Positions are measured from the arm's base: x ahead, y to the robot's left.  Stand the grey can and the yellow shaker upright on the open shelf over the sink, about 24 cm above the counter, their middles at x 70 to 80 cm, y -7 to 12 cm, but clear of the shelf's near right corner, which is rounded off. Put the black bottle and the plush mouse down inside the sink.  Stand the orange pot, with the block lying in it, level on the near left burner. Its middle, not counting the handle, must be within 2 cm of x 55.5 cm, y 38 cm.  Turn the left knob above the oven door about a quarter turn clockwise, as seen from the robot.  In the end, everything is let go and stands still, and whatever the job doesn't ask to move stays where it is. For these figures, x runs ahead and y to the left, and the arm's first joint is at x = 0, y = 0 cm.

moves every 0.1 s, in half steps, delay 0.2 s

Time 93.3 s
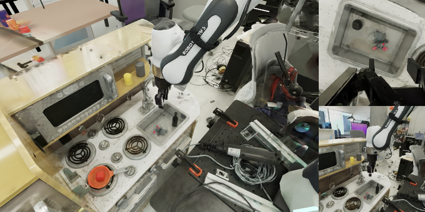C549 R505647383500600499465500406054e573500337

R497504501
hold
hold
hold
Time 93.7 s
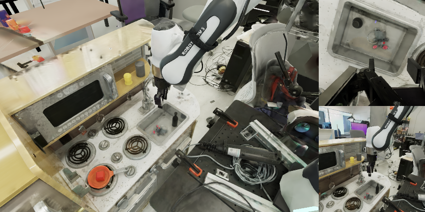C549 R504648384500600499465499406054e573501338

hold
hold
hold
hold
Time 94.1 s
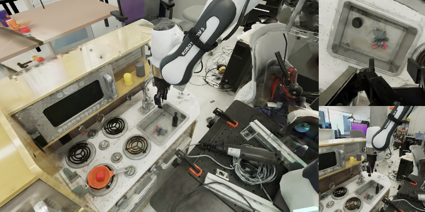C549 R504648384500600499465499406054e573501338

hold
hold
hold
hold
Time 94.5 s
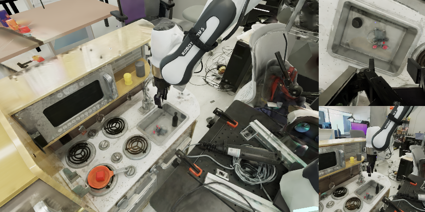C549 R504648384500600499465499406054e573501338

hold
hold
hold
hold
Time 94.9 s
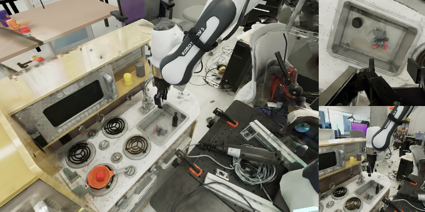C549 R504648384500600499465499406054e573501338

done
